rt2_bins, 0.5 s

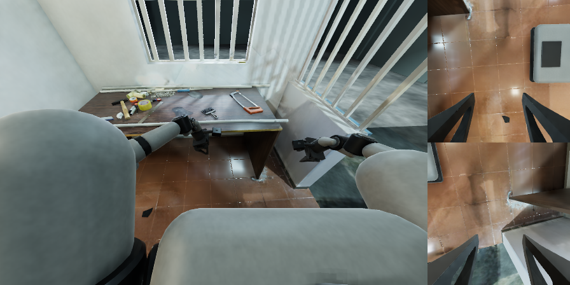R 491 -382 89, 26 19 -95, 96 -7 26, 56. L 535 95 93, 0 -35 -94, -100 2 0, 60. Base. Camera 63 58 622, 70 0 -72, 0 -100 0

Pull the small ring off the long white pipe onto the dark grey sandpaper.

0 128 128 128 128 128 128 98 128 128 128 128 128 128 85 146 119 129
